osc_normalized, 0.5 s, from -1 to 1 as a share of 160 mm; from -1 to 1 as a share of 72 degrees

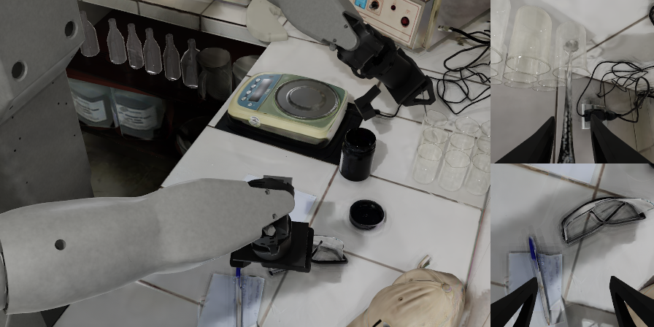R 527 -27 99, -7 36 -93, 96 28 3, 71. L 648 435 136, 57 48 -66, -64 77 1, 35. Base. Head 0 59. Camera 728 -557 859, -31 65 -70, 90 43 0

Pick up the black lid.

[0.315, 0.667, 0.002, -0.014, 0.007, -0.129, -0.77, -0.136, -0.164, 0.290, -0.043, -0.029, -0.015, -0.34, 0.000, 0.000, 0.000, 0.000, 0.000]
